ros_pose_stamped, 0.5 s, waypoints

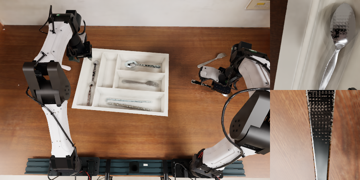R 327 -345 100, 4 4 -100, 92 -40 2, 8. L 471 251 93, 1 -4 -100, 14 -99 4, 57. Camera 15 2 801, 39 1 -92, 1 -100 0
right_pose: {position: {x: 0.3274, y: -0.3447, z: 0.0995}, orientation: {x: -0.835, y: -0.549, z: -0.027, w: 0.005}}
right_gripper: {position: 0.0076}
left_pose: {position: {x: 0.4706, y: 0.2506, z: 0.0932}, orientation: {x: 0.997, y: 0.069, z: 0.005, w: 0.021}}
left_gripper: {position: 0.0571}

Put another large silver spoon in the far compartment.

right_pose: {position: {x: 0.4145, y: -0.1665, z: 0.1110}, orientation: {x: -0.785, y: -0.618, z: -0.044, w: -0.009}}
right_gripper: {position: 0.0000}
left_pose: {position: {x: 0.4846, y: 0.3491, z: 0.0993}, orientation: {x: 0.925, y: 0.378, z: 0.022, w: 0.008}}
left_gripper: {position: 0.0574}
